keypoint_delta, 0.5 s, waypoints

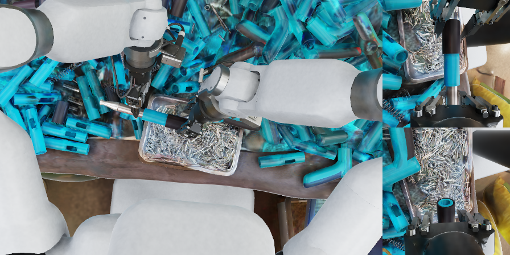R -26 1143 195, -41 91 -5, -26 -17 -95, 46. L -130 1142 222, -12 88 -45, -24 -47 -85, 21. Camera 1260, 0 99 16, 100 0 0

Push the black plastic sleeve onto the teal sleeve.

R500500500501501504499499495 L497501501504510520494490484
